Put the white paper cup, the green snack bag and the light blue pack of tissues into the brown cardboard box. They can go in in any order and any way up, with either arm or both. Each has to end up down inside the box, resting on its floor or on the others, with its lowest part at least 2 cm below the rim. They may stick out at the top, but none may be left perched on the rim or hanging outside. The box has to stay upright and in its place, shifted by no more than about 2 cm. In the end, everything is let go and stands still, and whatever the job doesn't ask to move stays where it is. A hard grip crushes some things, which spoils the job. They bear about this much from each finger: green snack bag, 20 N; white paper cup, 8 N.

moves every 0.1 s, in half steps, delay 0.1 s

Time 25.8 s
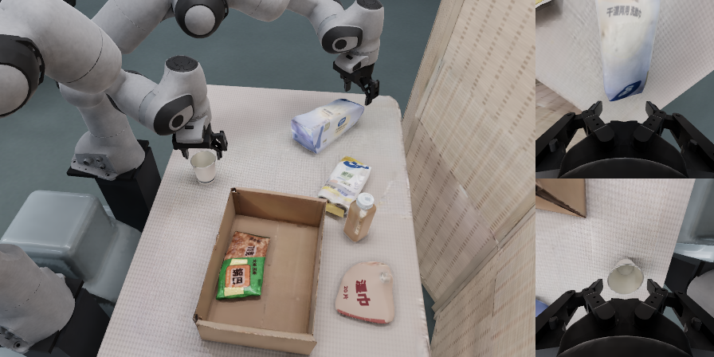C549 R454702445500599512400500503085e403567364 L576701513510599510439498579085e457604483

R500542500 L474530490499506494500
R500538500 L469512485498506495500
R500532500 L466498482498504496500
R501526502 L465490480498504496500
R501518502 L470488483500504496500
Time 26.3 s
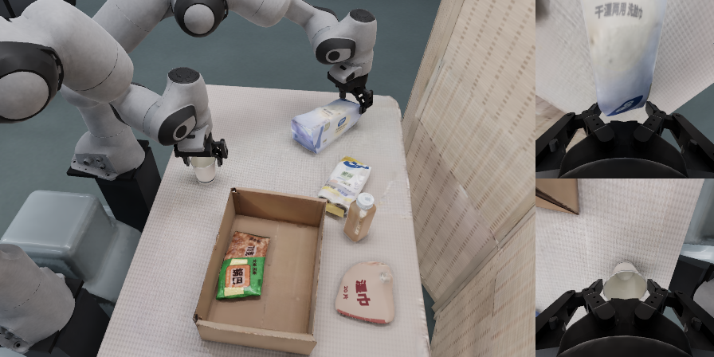C549 R454708445500599512400499503085e406569366 L572706511510599510440498580085e456603483

R501514502 L472492482499504494500
R503512503 L474494481499502494500
R503512503 L474498481
R503514503 L472498482
R503514503 L476496485
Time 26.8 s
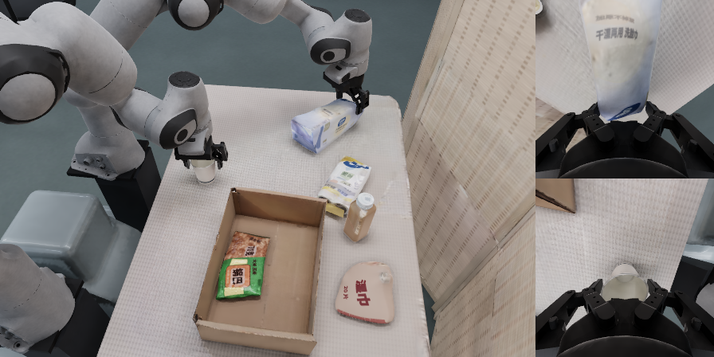C549 R454710445500599512400500503085e408570367 L569705509511599510441499581085e454599482

R503510503 L481496487
R503506503 L484496489
R503504503 L489498490
R503502503 L490498491
R503502503 L492498492
